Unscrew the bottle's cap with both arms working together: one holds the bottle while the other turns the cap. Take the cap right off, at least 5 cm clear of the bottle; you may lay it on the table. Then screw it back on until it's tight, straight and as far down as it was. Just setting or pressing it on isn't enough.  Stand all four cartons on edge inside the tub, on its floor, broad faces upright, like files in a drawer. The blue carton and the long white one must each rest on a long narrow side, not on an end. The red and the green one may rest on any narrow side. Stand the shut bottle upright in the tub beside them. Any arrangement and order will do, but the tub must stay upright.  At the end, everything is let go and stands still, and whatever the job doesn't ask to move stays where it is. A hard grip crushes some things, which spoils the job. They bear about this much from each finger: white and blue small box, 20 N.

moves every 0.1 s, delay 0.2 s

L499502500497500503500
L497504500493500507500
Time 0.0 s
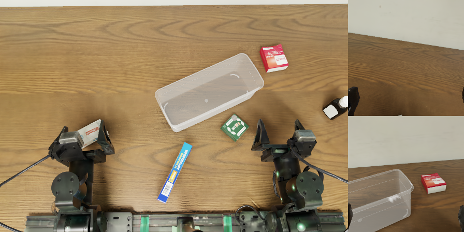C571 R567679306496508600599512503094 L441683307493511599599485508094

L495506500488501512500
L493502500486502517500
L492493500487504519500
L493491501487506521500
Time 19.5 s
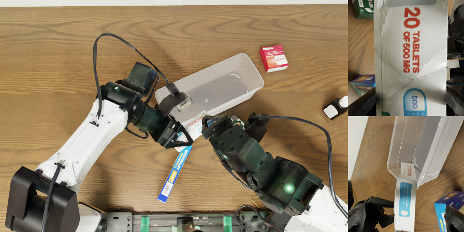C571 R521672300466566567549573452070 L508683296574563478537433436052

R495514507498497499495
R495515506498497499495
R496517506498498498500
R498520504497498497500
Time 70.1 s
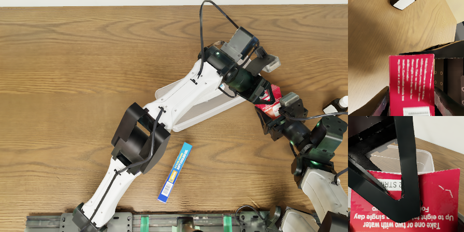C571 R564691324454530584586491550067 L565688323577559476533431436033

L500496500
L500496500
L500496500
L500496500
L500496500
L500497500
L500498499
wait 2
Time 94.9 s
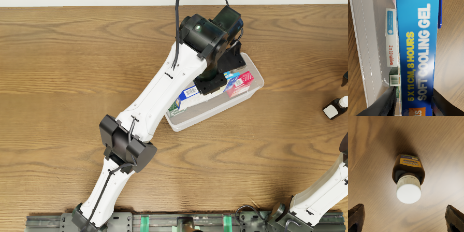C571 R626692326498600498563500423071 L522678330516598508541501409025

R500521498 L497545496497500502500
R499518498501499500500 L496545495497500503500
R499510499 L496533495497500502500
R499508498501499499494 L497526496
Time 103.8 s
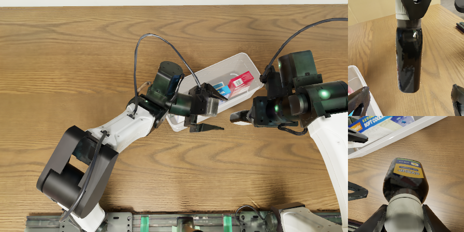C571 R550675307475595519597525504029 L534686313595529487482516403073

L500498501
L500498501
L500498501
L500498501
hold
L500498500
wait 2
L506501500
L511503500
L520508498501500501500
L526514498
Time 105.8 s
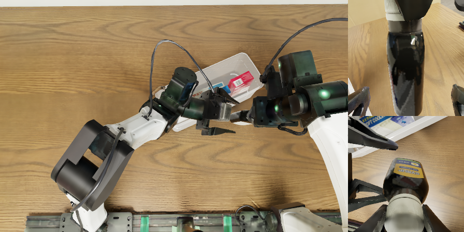C571 R550675307475595519597525504029 L543690311595528487481519404073

L515504502
L515504502499499501493
L517504502499499501493
L517504501
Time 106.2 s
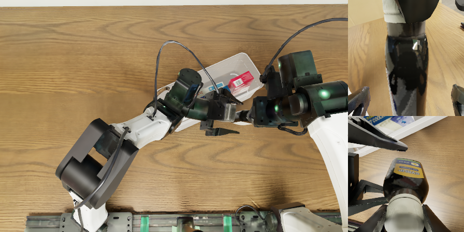C571 R550675307475595519597525504029 L546690311595529487482519403070

L515504501499499500490
L512503502499499500490
L510503502499499501495
L510503502
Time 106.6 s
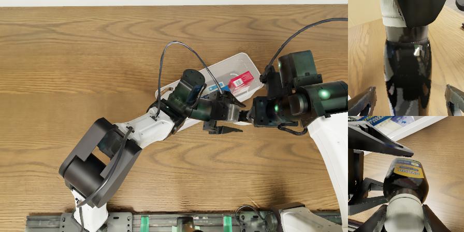C571 R550675307475595519597525504029 L547691311595528488482519403058

L510503502
L510503501
L507504500499499501491
L504503500499499501491
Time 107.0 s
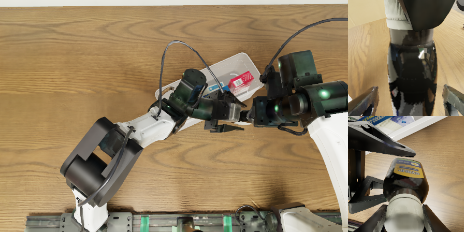C571 R550675307475595519597525504029 L549691311595529488482519403057

L502501501
hold
hold
hold
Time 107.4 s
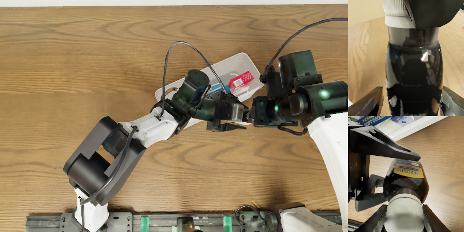C571 R550675307475595519597525504029 L550691312595529489483518403049

L500500499500500500490
L500500499500500500490
hold
hold
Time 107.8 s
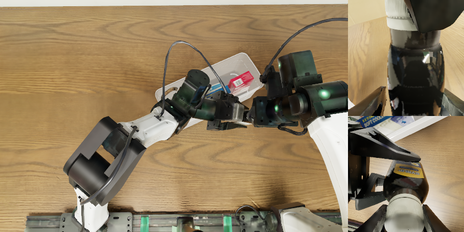C571 R550675307475595519597525504029 L550691311595529489483518403039

hold
hold
L499501500500500500479
L499500500500500500479
L499500500500500500487
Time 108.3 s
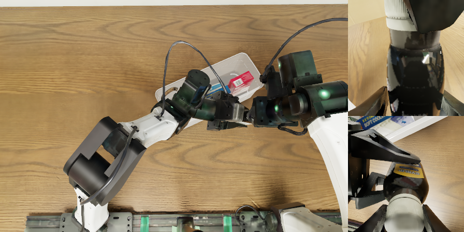C571 R550675307475595520597525504029 L550691311595529489483518403031

L499500500500500499488
L499500500500500500488
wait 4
R500500499504484496500
R501500500508468493500
R501500500512454490500
R501500500514447488500
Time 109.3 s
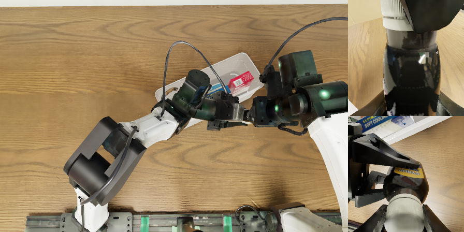C571 R550675307475595520597523513029 L550691311595529489483518403031

R501500501515444488500
R501500501515443488500
R501499501515443488500
R501499501515443488500
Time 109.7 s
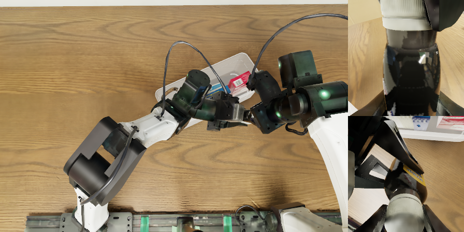C571 R551675307476595520578507562029 L550692311595529488483517403031

R500499501514443488500
R500498501514443489500
R500498502515443489500
R500497503515442489500
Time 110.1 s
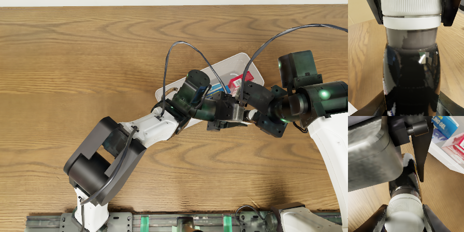C571 R551675307477595520534489594029 L550692311595529488482517403031

R499497503515442489500 L501498501
R499496504515442489500 L501497501
R500495502512458493500 L501496501
R500492501509475496500 L501496501
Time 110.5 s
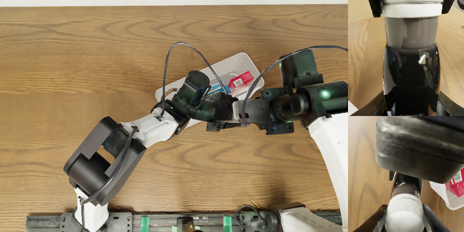C571 R551675308477595520478475594029 L550693311595530489483516403031

R502488500507488499500 L501496500
R503484499508495501500 L501496501
R504481499508498502500 L501497501
R504480499508500502500 L501497501
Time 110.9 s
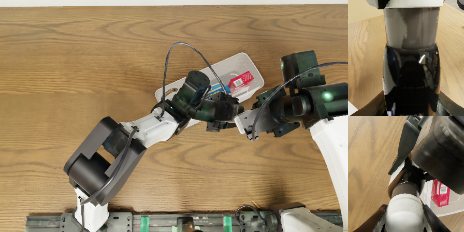C571 R551673307477594523458469585029 L550692311595530488483517403031

R506478499505500502500 L501497501
R508475499 L501497500
R508468502499499501500 L501498500
R508463503497498500500 L501498501
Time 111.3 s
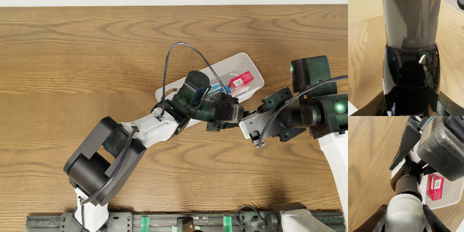C571 R553667304476593526458466584029 L550692311595530488483517403031

R507468507496497500500 L501498501
R507476509496498500500 L501498500
R505486509 L501498500
R503493509 L500498501
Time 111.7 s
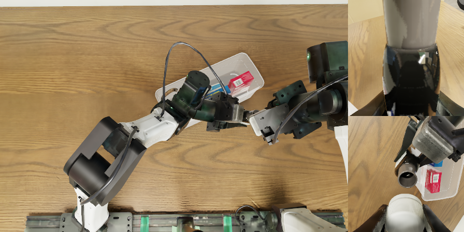C571 R555656303476595521457470585029 L550692311595530488483517403031

R502498507
R502499506
R502499506
R502499506
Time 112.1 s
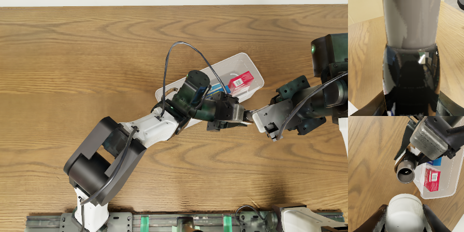C571 R555655303476595521456470585029 L550692311595530488483517403031

R501499505
R500499503
R500499502
hold
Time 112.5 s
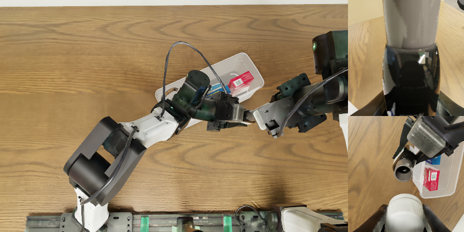C571 R556655305476595521456470585029 L550692311595530488483517403031

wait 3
R499508501
R497515502
R496524501
R495525498
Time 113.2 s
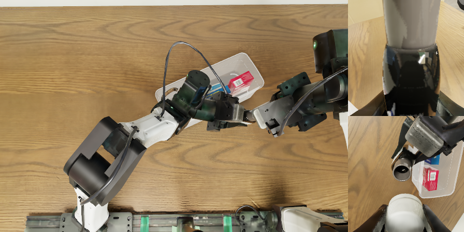C571 R556656306475595521456470585029 L550692311595530488483517403031

R495521496
R494516496
R495512495
R496511495
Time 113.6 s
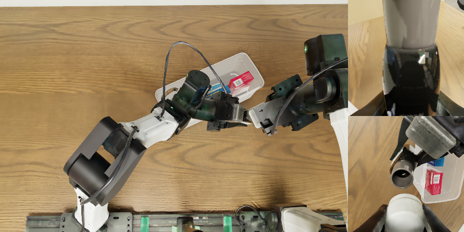C571 R555663307475595520457471585029 L550692311595530488483517403031

R496511496499500500500
R495511496
R495512496
R495513496
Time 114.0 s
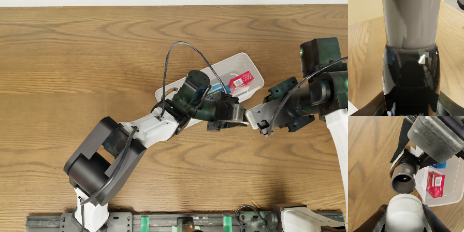C571 R555665308475595520457471585029 L550692311595530488483517403031

R495510495
R496506495
R496504495
R497503495
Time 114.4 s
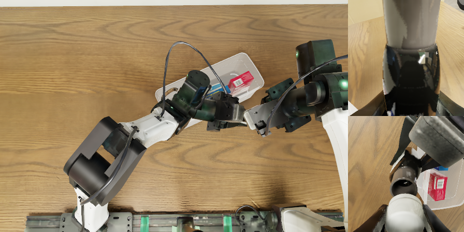C571 R554668308475595519457472586029 L550692311595530488483517403031

R497504495
R497504495
R498502496
R499501498
hold
